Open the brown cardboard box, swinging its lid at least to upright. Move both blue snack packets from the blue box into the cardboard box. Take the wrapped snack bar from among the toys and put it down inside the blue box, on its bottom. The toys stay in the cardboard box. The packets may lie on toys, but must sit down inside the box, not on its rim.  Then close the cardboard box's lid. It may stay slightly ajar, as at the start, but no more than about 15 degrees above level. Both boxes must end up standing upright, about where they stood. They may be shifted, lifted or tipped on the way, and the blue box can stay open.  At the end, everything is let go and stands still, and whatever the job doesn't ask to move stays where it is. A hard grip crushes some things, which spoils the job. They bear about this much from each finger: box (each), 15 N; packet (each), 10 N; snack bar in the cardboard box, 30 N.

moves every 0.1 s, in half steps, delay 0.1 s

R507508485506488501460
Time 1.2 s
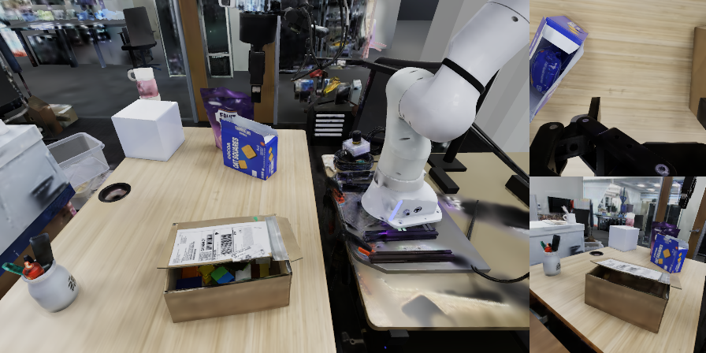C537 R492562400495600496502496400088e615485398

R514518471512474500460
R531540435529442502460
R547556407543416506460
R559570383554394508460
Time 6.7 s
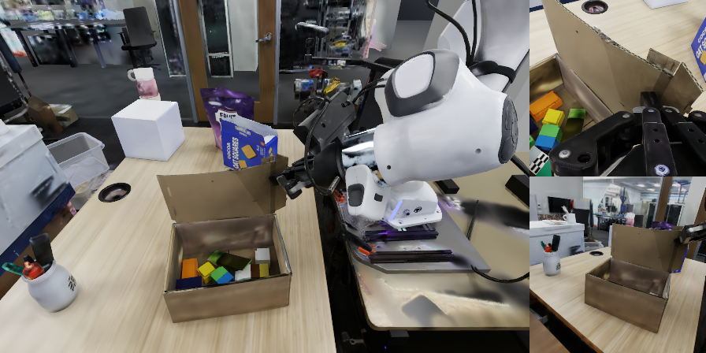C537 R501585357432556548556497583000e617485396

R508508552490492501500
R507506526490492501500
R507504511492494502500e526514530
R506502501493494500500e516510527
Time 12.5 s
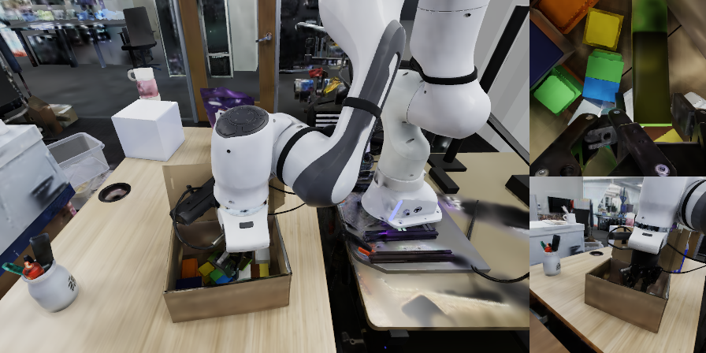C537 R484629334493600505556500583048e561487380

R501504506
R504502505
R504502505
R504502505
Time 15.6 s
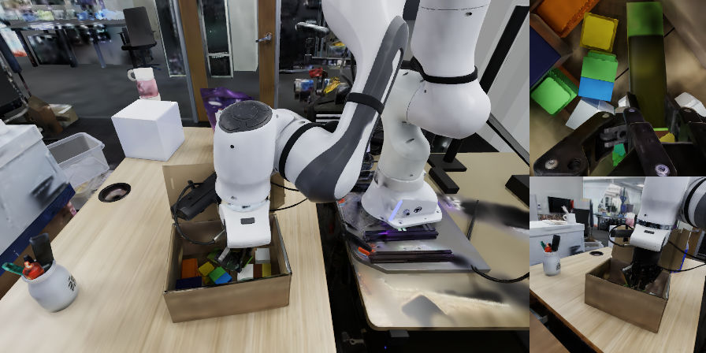C537 R484626335492600506557499582027e564486381

R509362489517500529500
R511342490526500542500
R515332488531500548500
R514362490526500542500
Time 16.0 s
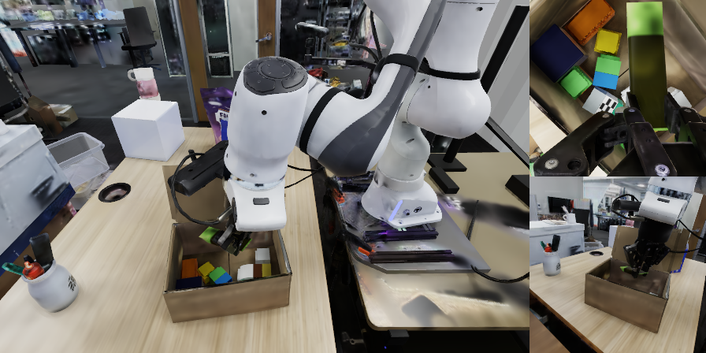C537 R484604333476595518556499583027e577482387

R510396492519500533500
R505444496511500521500
R499480497505500510500
R498502496
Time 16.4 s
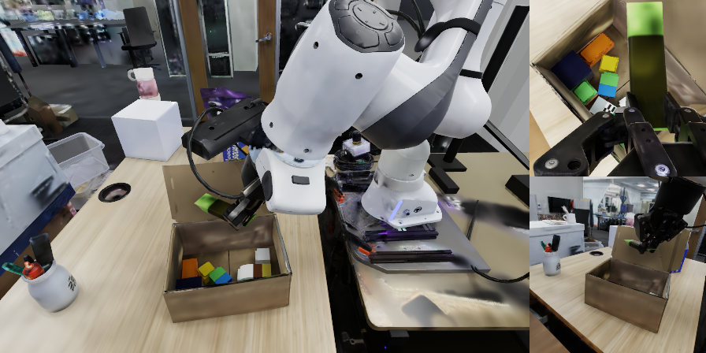C537 R486590333464590525556500583027e587481392

R499510494
R499510494
R500510493
R500510493
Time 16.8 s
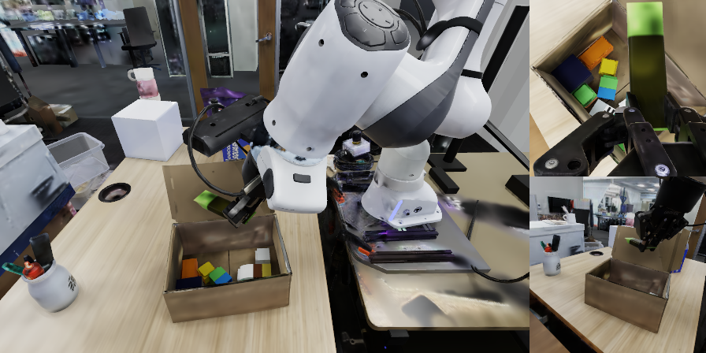C537 R485590333463589526557500582027e587480392

R500510493
R500508493
R498506496
R497502498
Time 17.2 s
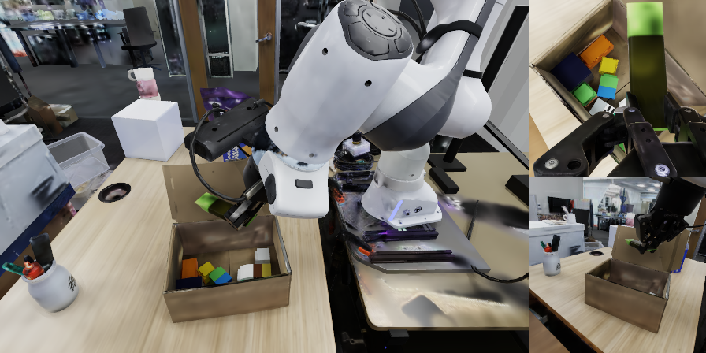C537 R486591333462589526556499583027e586481391

R495500497
R496498495
R496498495
R498500496
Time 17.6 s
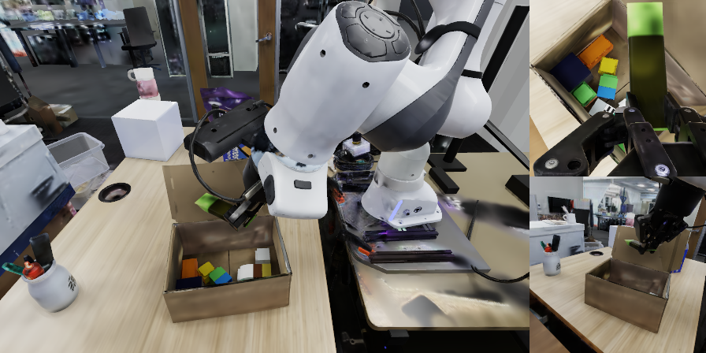C537 R486591333463589526557500582027e586481391

hold
hold
hold
hold
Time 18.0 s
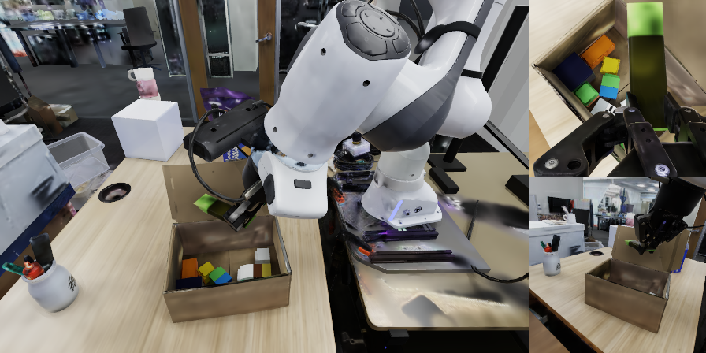C537 R485591332462589525556500583027e586481391

hold
R515506488502494501500
R529510476502490504500
R569524446505476508500
R603536423507464511500
R631546403508454514500
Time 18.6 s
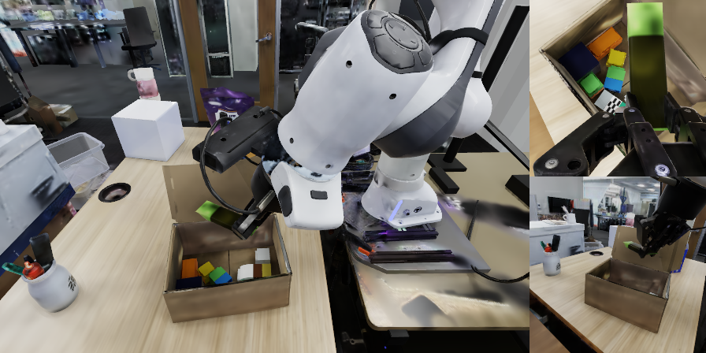C537 R489593327459588524550500587027e587481391

R645548400509450515500
R644548401508450517500
R640548404508450517500
R604566424505456510500
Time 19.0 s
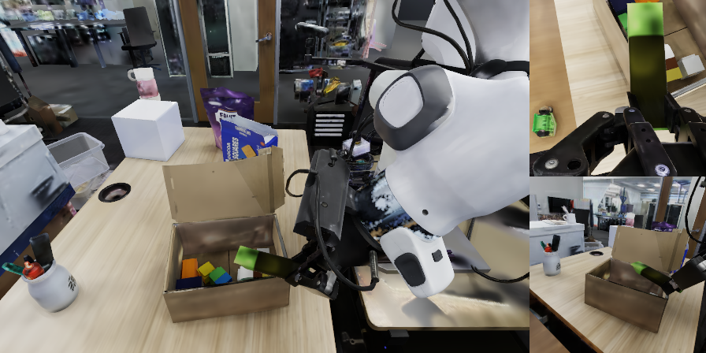C537 R510600310447583515525499597027e589481388

R570588440503460502500
R511622474501470491500
R469650500497476482500
R452650513497486479500
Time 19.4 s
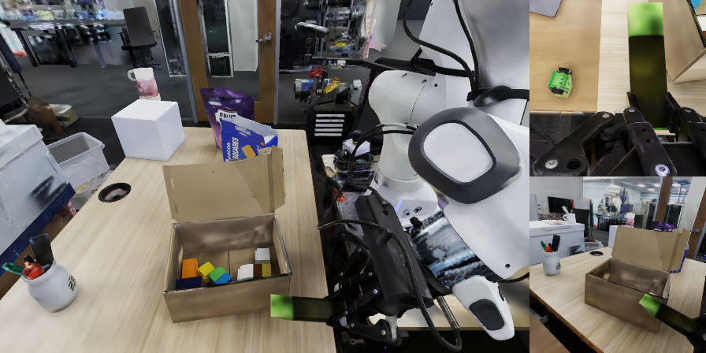C537 R521612300442581503503498600027e585482383

R452642517497492479500
R468610506497496486500
R484582492498498492500
R492552486
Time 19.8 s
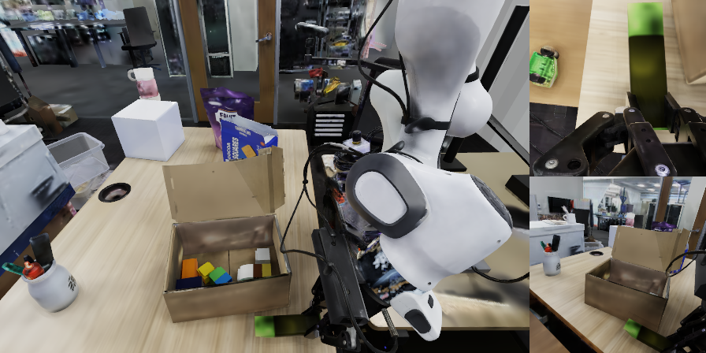C537 R515633304449586500496498600027e569487373

R496532483
R494514487
R492504490
R493502496
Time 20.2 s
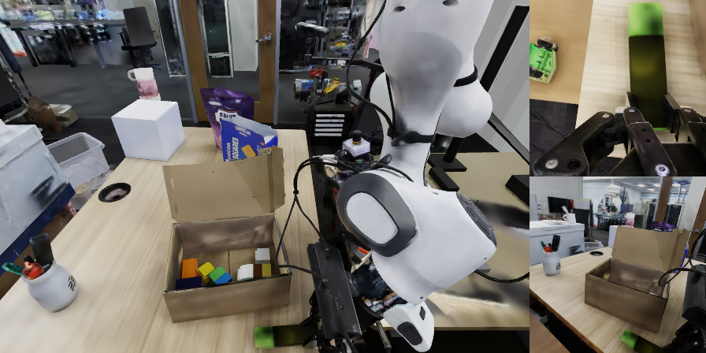C537 R515637303450587499496499600027e564489370

R495502497
R497502498497502501521
R497500498497502501521
R497500498497502501519
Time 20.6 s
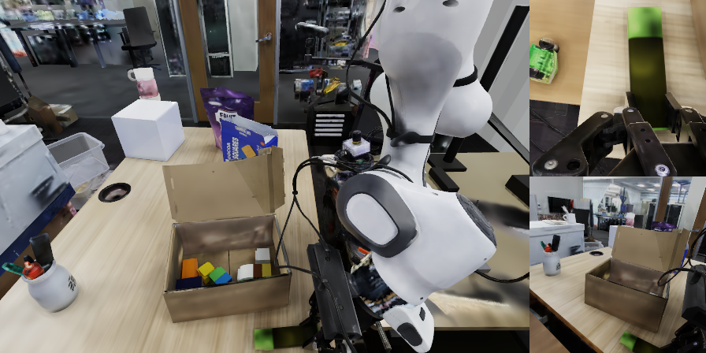C537 R515637302450587499496499600033e564489370

R496500500500502500511
R496498500
hold
hold
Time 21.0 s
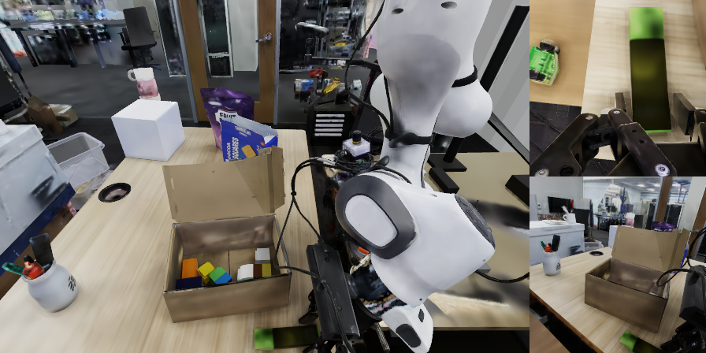C537 R514638302450587498497500600048e563490370

hold
hold
hold
hold
hold
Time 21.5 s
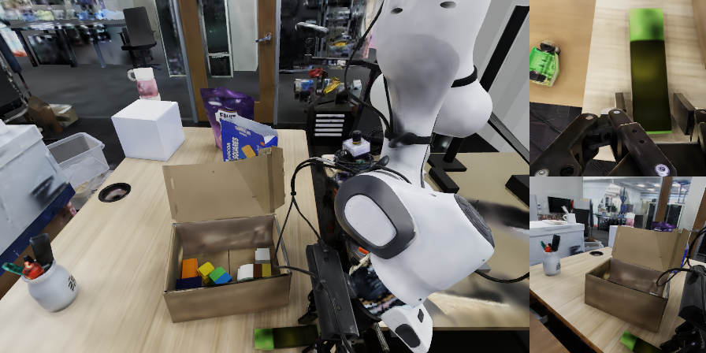C537 R514637302450587498497500600048e563490370

hold
hold
hold
hold
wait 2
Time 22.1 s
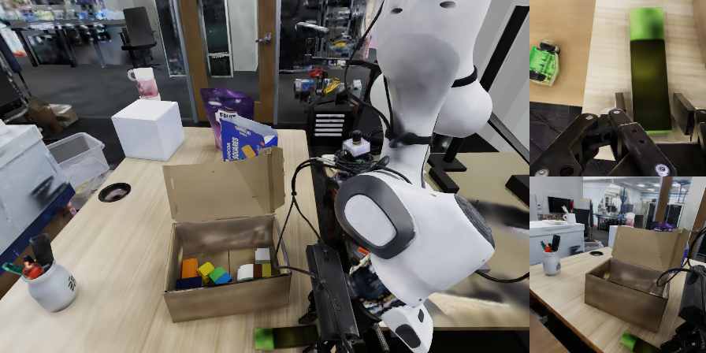C537 R514637302450587499497500600048e563490370

hold
R506482501
R512466500499502502500
R532438517499510509533
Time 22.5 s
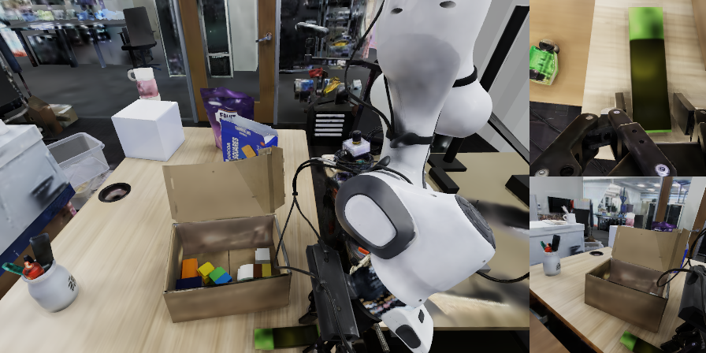C537 R515637302451587499497499600048e565489371

R547414539500520519533
R569414586505534534531
R585420621509548546522
R582436652511556554514
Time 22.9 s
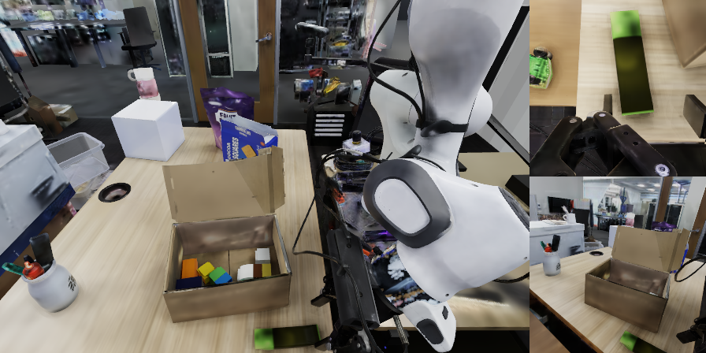C537 R520629307445583508509497600072e573486374

R569450666511558554505
R536464673510556549500
R508476675511554542500
R489484677510552537500
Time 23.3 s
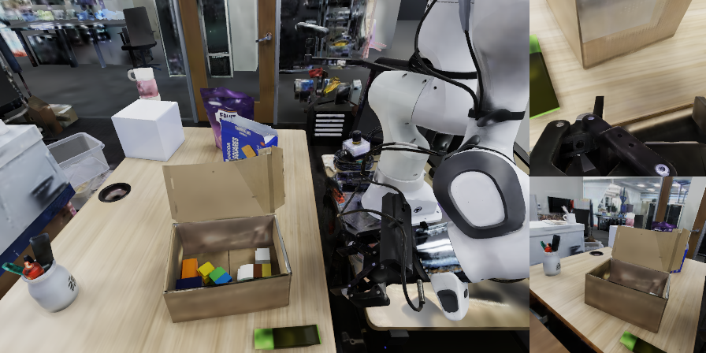C537 R531623331432565533538493592081e585483378

R482490675511552535500
R481494674512552533500
R481498674513552532500
R473504672513548529500
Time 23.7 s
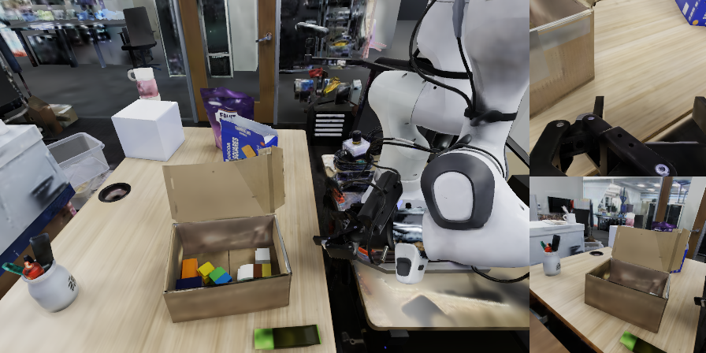C537 R529621359433549556561493579081e584483378

R468510669511544528500
R448514663508532524500
R429518656508520521500
R416520653507514519500
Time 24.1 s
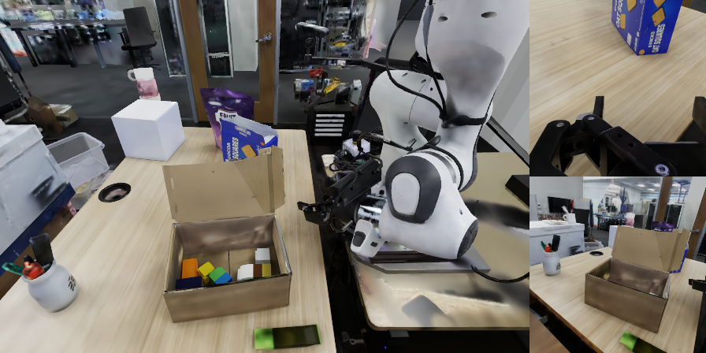C537 R524620384442536573577496563081e577484376

R414522653508510517500
R415522647508508517500
R418524642508508514500
R433522611506506513500
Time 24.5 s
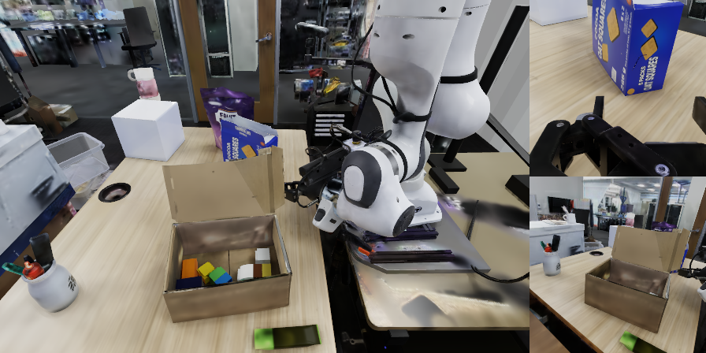C537 R512621408445527579581497558081e565486378

R446522582503504511500
R463518540499500509500
R474514515497496508500
R480510502496496507500
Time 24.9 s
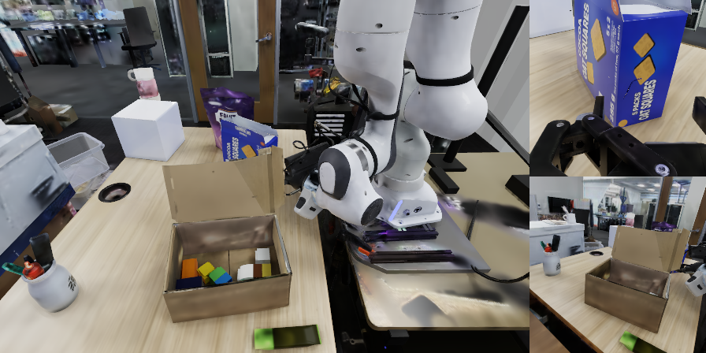C537 R506623421447523582584497555081e556489380

R482508498496496507500
R484508499497496505500
R484508499497496505500
R488508500497496505500
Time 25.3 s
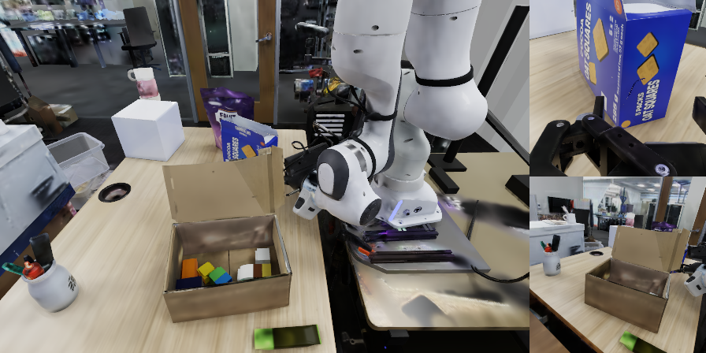C537 R505623421446522581583499556081e555490380

R493506500
R497504501
hold
hold
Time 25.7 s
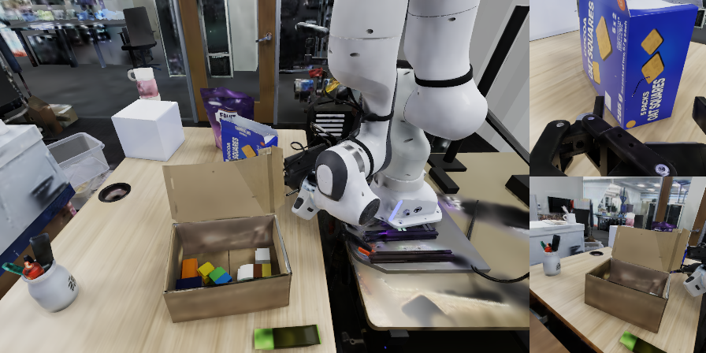C537 R504624421445523580583501556081e554490379

hold
R499498497
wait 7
R497498508500498500506
R496498514502496501506
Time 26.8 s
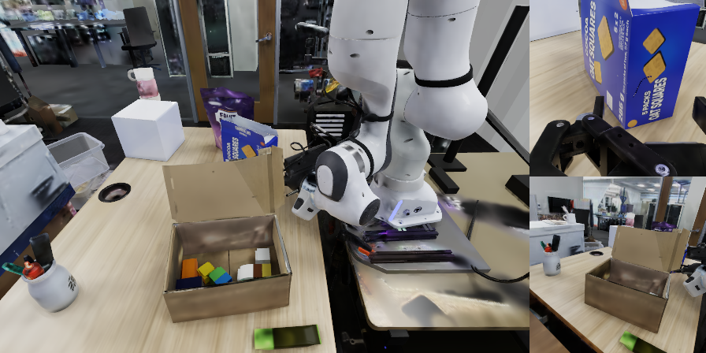C537 R503624421445522580582501557082e554491379

R488498530502490501505
R483500546503484502500
R481502557502484501500
R481504561502486501500
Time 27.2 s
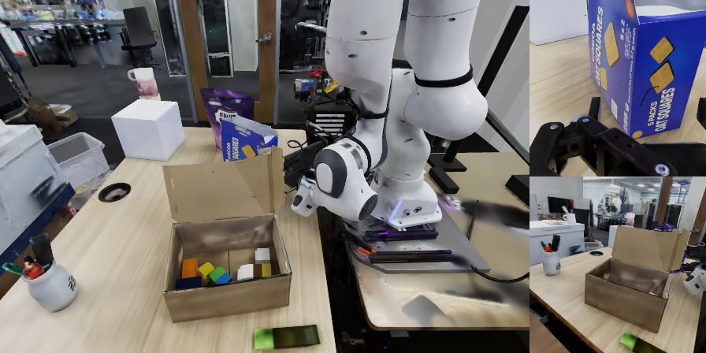C537 R500624424439520577579501562087e553491381

R480504554500490500500
R480504544
R485504531
R490504524
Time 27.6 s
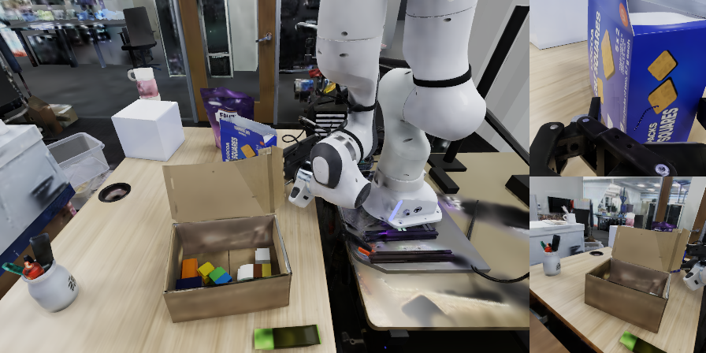C537 R496623432435519573575500566087e551491384

R495504516
R498506511
R497506505
R493506500
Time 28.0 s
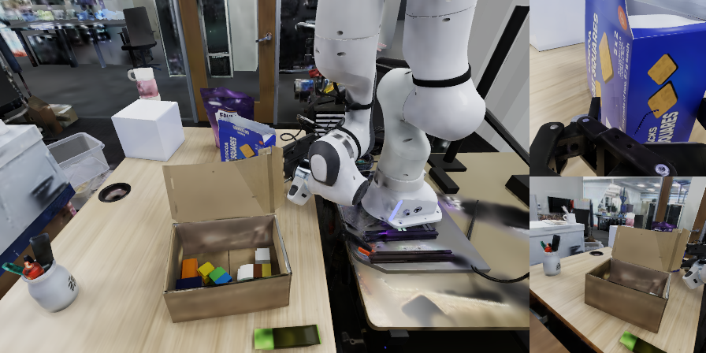C537 R495623433434519573575500567087e551491385

R485506490
R479506480
R474508470
R474510462
R474512458500504496500
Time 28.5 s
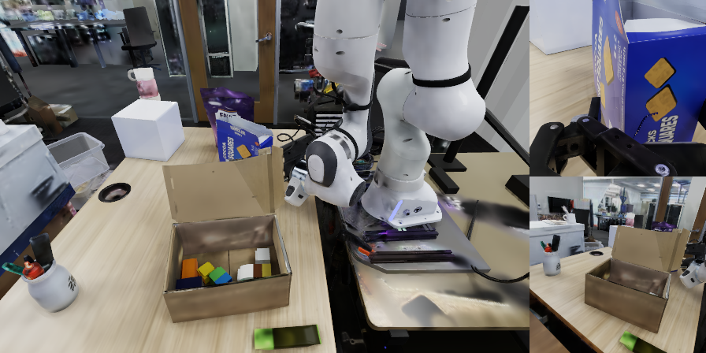C537 R491622430433518572574502567087e550491384

R475514456500504493500
R482514465500502493500
R487514475500500493500
R495512492498498492500
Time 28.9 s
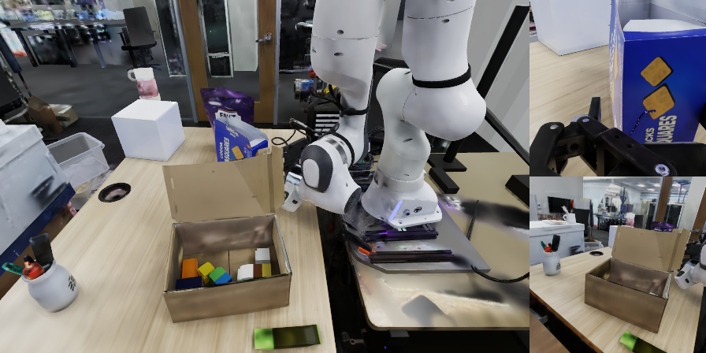C537 R487622425433517572573502568087e550492383

R498510503498496492500
R497510508498494492500
R498508511498494492500
R503508511497496493500
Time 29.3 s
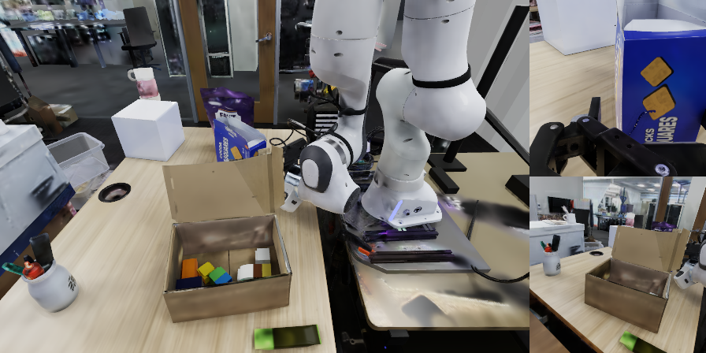C537 R486622425431517570572502570087e549492383

R506510509495498492500
R507510507495500492500
R508508505495502492500
R508508505495502492500
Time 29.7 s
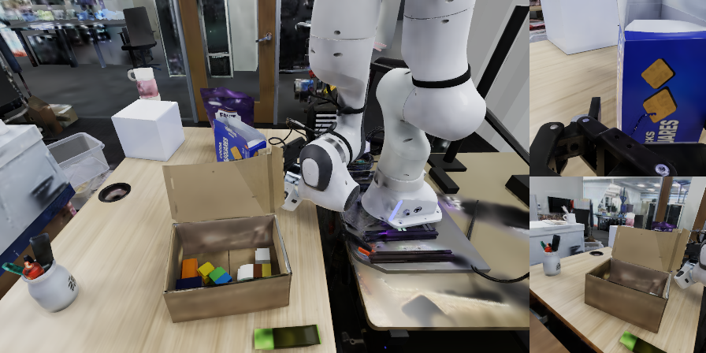C537 R485623425430518569571501571087e549492384

R507504504496502495500
R505500503
R503496499
R502496497
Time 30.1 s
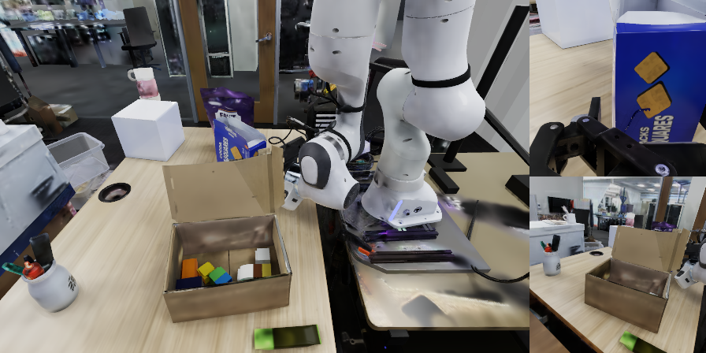C537 R486624426432521570572501570087e550491385

R500496496
R500498496
hold
hold
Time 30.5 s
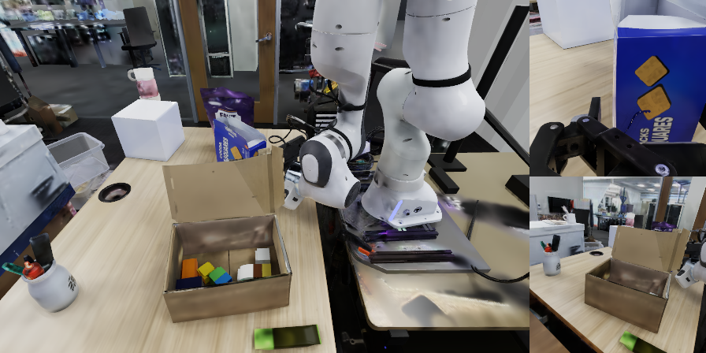C537 R486623426431521569571501570087e551491385

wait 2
R492502516502496501500
R483502532502492501500
R484502530502492501500
R490502527
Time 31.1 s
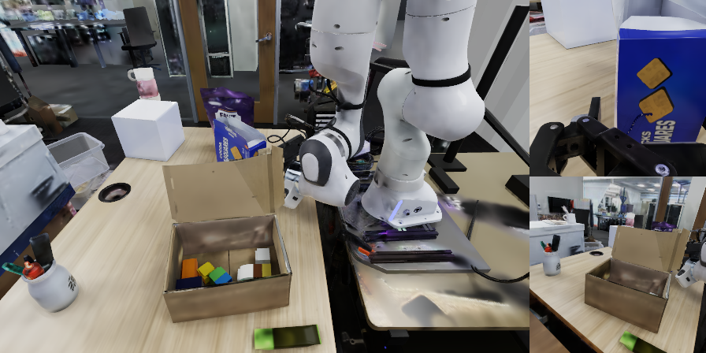C537 R485623428429521567569500572087e551491386

R494502513
R496502502
R497502501
R497502501
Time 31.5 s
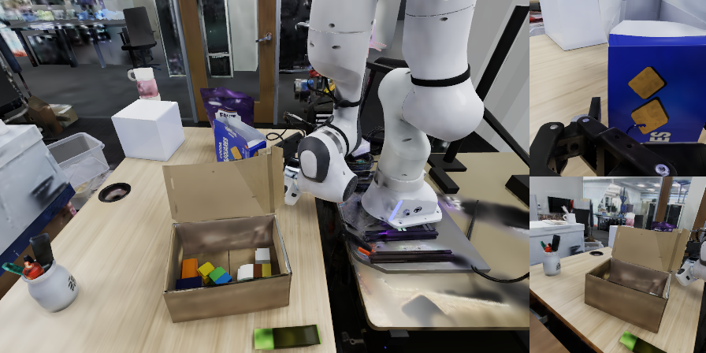C537 R484623429429521567569500573087e550491387

R499502502499500502484
R499502502499500502484
R500502500499500502486
R499504497499500502495
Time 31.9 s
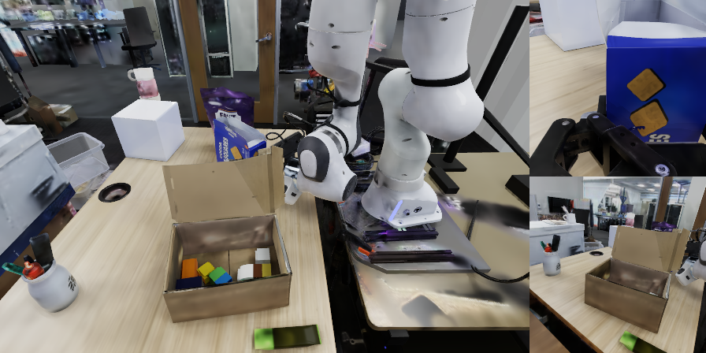C537 R484623430429520567569500573073e550491387

R499504497
R499504497
R499504497
R499504497
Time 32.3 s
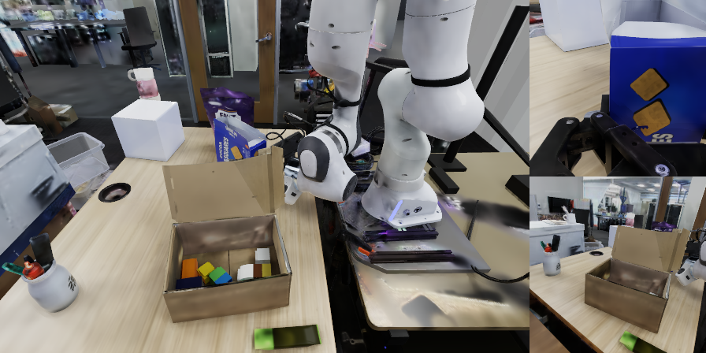C537 R484623430429520567569500573071e550491387

R499504497
R499504497
R499504497
R499504497
R499504497
hold
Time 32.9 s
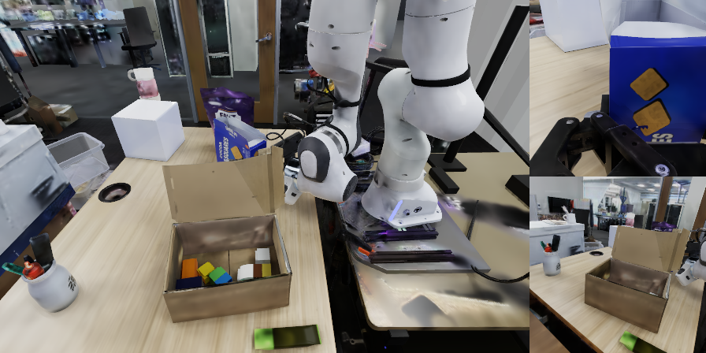C537 R484623430429520567569501573071e550491387

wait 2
R492500495498500499500
R485498493497498501500
R465492488490496505500
R445486482483494508500
R430478480471492517500
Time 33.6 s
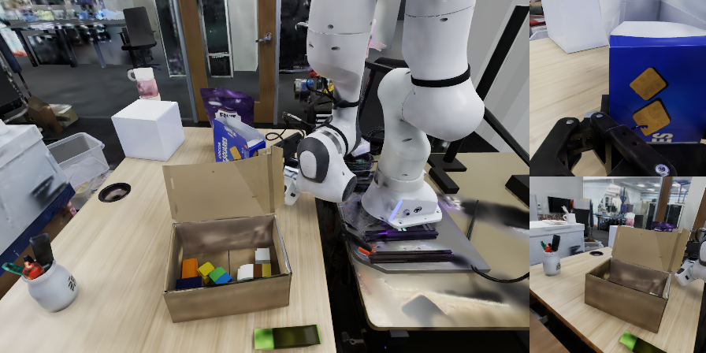C537 R482623429428520566568503573071e550491387

R423470483460492522500
R426464489449494529500
R432458493442496532500
R437454496438498535500
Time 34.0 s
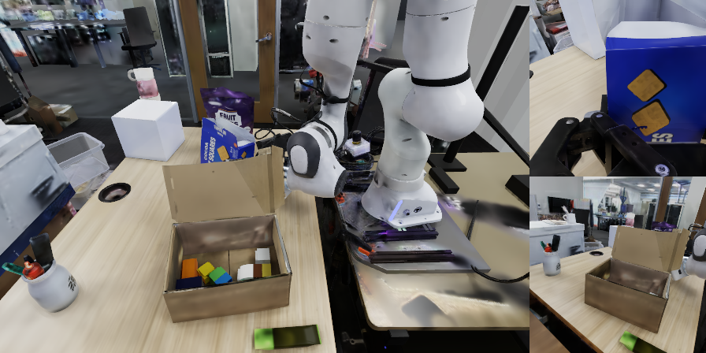C537 R471622424421523557562530573071e552490389

R440452498436500535500
R442454499434502537500
R443456500434504537500
R445462501434504537500
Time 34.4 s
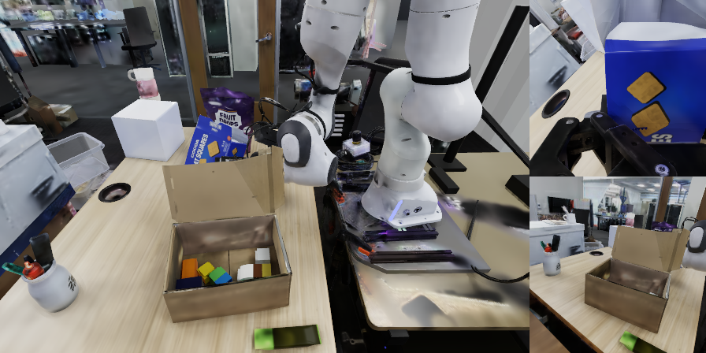C537 R462619421417526548553563556071e554488392

R447466502437506536500
R450468504437508536500
R452474505438508535500
R460470508439510533500
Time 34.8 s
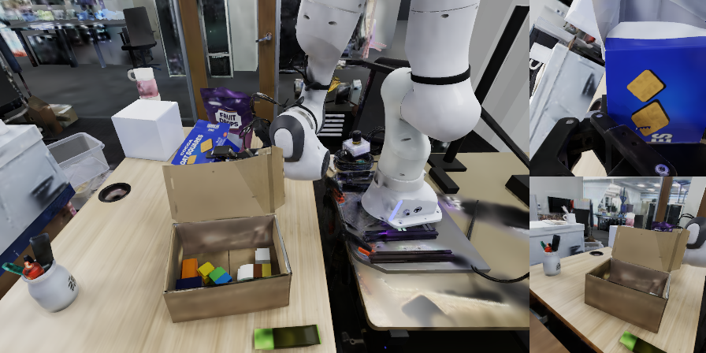C537 R456617419413526543541585533071e554488393

R466466509440510531500
R475462510454510525500
R484458511465508518500
R488462511482504510500
